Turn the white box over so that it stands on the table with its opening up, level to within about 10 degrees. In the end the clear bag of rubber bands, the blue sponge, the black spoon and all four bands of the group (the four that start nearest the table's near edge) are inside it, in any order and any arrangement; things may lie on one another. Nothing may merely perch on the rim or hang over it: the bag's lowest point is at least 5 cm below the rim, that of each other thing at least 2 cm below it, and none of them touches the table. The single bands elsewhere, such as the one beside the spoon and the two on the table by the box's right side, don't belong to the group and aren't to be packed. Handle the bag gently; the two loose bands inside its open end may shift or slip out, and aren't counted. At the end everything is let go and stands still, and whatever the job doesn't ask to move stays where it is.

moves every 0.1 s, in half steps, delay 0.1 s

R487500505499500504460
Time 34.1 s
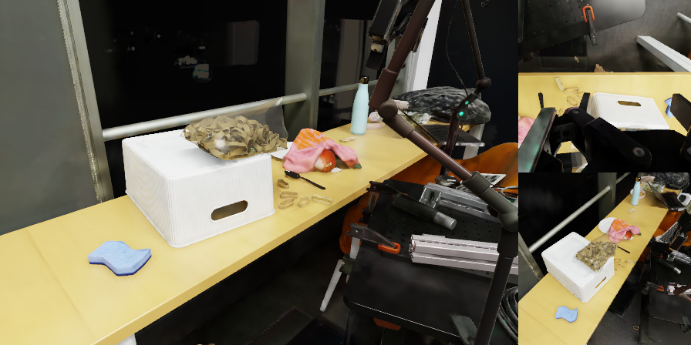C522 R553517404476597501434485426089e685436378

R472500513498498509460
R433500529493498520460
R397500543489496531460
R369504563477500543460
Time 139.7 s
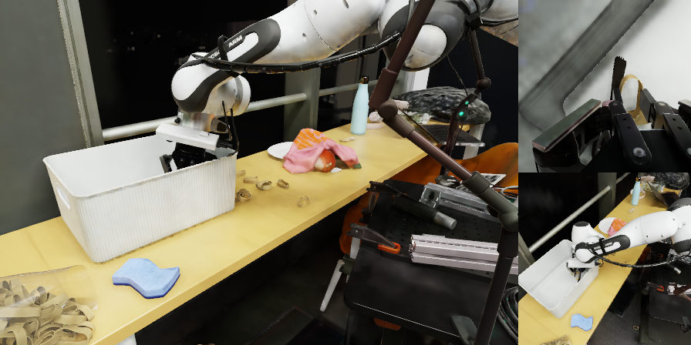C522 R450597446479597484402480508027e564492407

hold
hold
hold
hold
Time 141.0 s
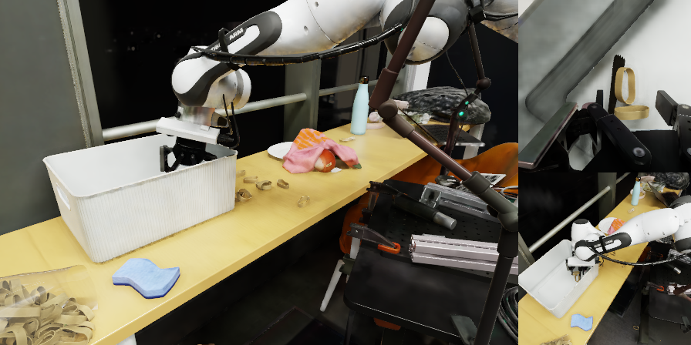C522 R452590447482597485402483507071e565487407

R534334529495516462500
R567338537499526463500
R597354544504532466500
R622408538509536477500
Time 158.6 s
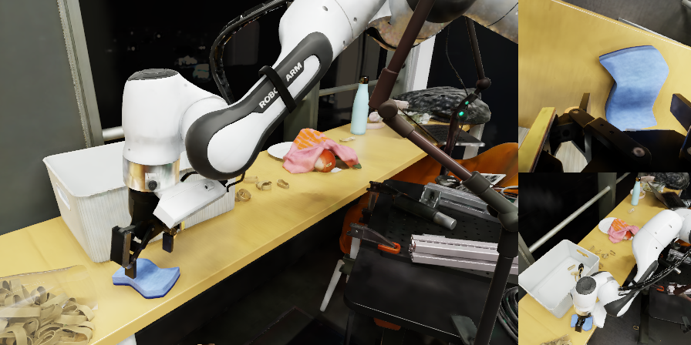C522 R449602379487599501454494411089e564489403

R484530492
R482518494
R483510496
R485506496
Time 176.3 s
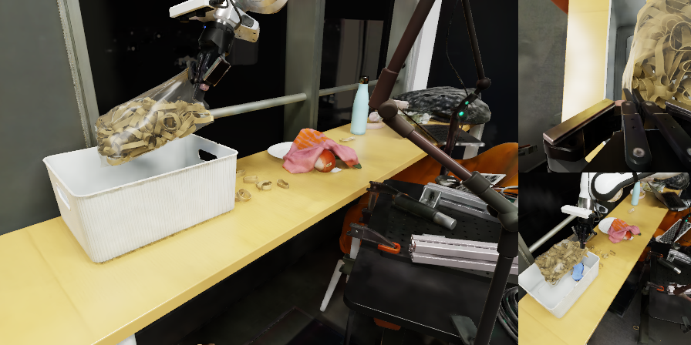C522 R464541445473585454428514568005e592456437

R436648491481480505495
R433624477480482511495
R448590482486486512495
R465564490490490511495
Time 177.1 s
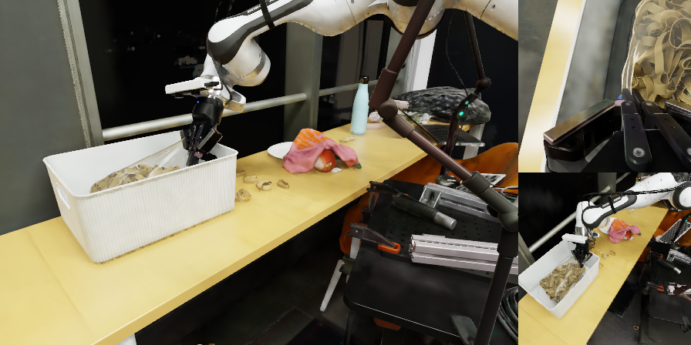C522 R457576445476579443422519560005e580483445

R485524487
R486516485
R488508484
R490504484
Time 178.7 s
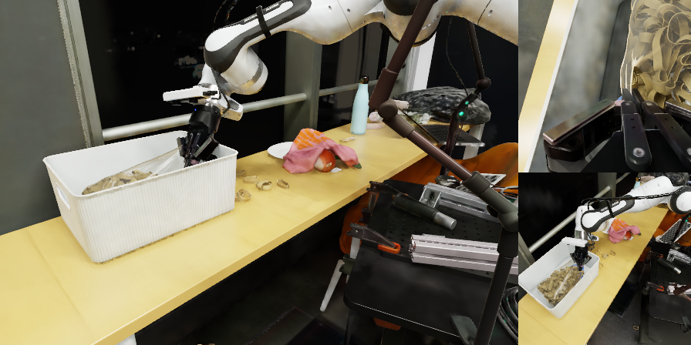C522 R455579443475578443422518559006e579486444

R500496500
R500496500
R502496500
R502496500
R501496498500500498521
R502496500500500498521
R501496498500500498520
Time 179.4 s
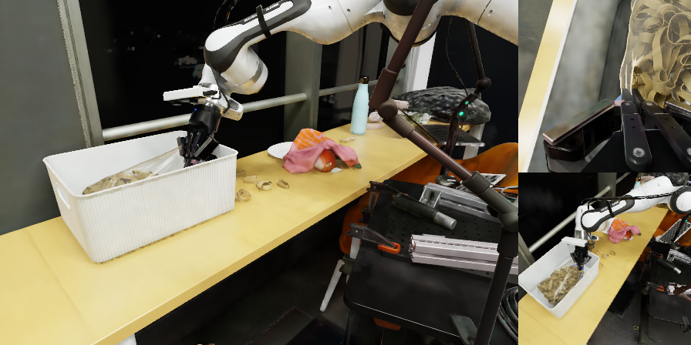C522 R455579444474578443422517560020e579486444

R503498497500498498511
R505500495
R505500495
R503502495
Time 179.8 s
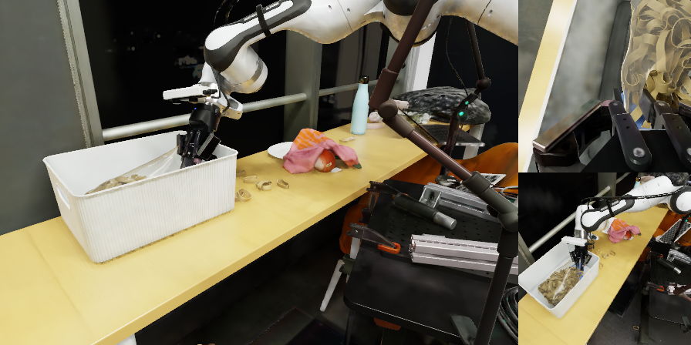C522 R455578444475578443421518559026e579486444

hold
hold
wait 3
R504492507
R508482515
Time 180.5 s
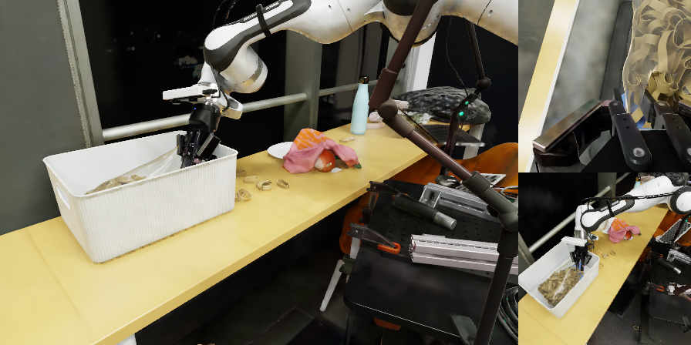C522 R455578443475578443421518559026e579486444

R513460530
R519442545
R524414550
R526394549
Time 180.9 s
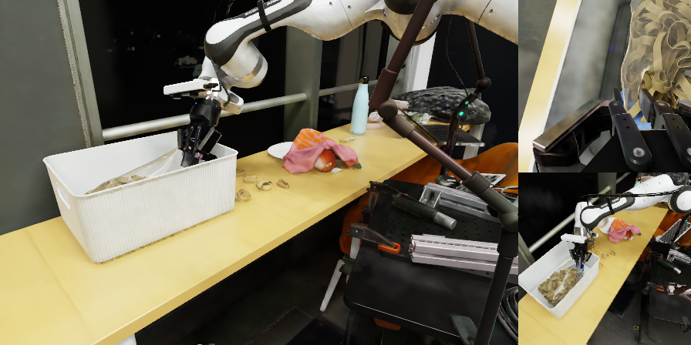C522 R456573447475578443421518559026e580484444

R524390537
R521396526
R516422515
R514444507
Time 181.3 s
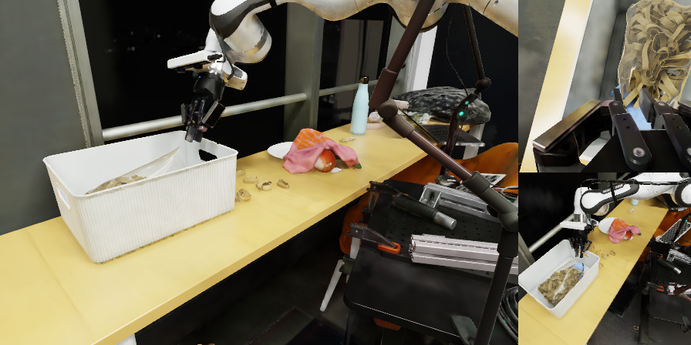C522 R458556453476579444421518559026e583478445

R511470503
R509486502
R508494500
R508494500
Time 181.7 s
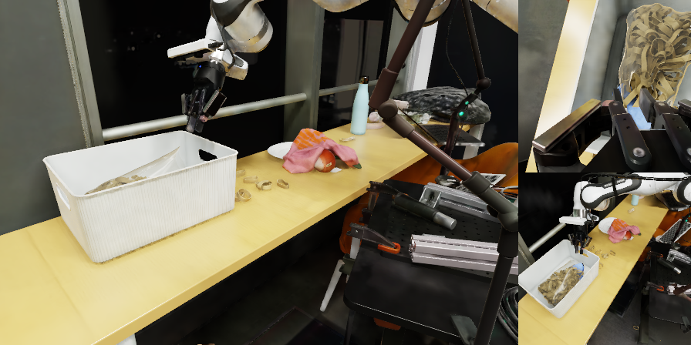C522 R459554453476579444421518559026e583476445

R506494501
R506494501
R506494501
R508496498
R507498496
R505498495
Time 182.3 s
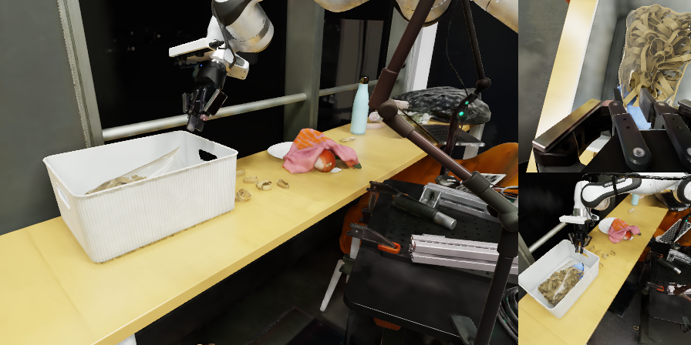C522 R460554454476578443421519559026e584475446

R503498495
hold
hold
R497500503
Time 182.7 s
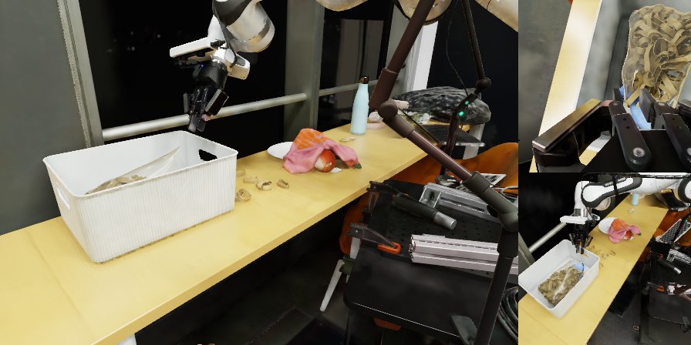C522 R460553453476578442421519559026e584475446

R497502505
R495502505
R495504503
R495504503
R496504501
R496502501
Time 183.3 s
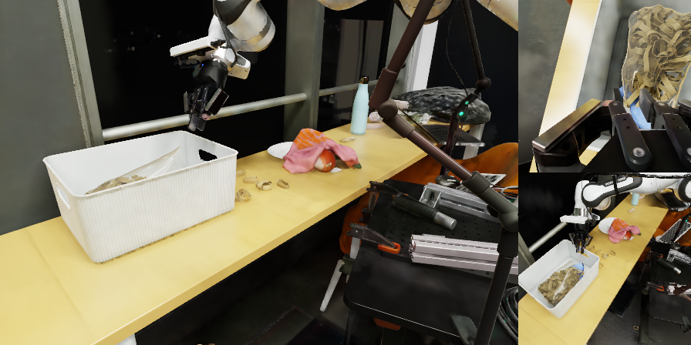C522 R460553453475578443421519559026e585474446

hold
hold
hold
hold
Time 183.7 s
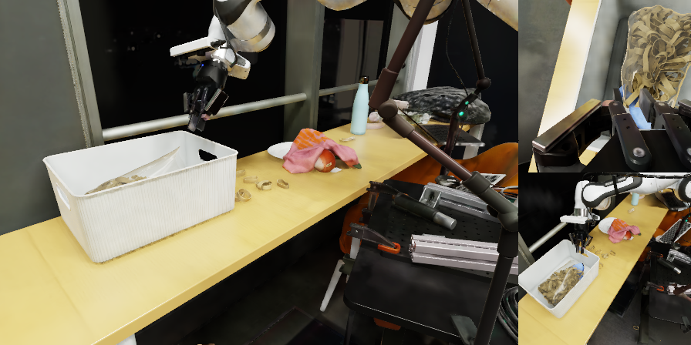C522 R460553453475578443421518559026e585474446

hold
hold
hold
hold
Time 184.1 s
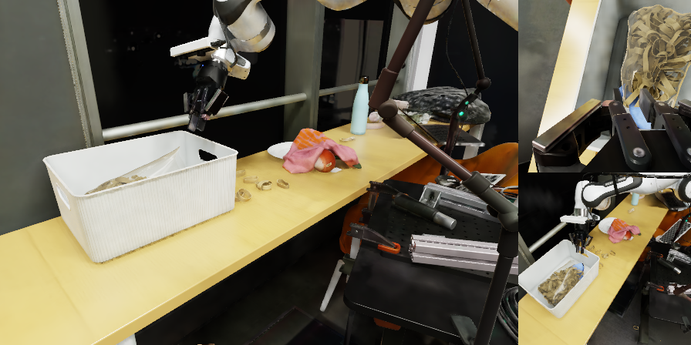C522 R460554453475578443421518559026e584474446

hold
hold
hold
hold
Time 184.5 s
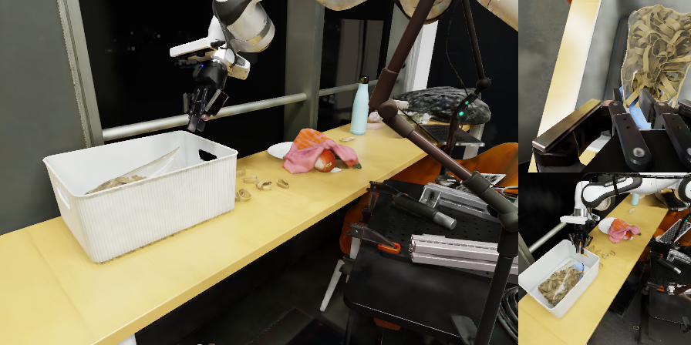C522 R460554453476578443421518559026e584474446

done
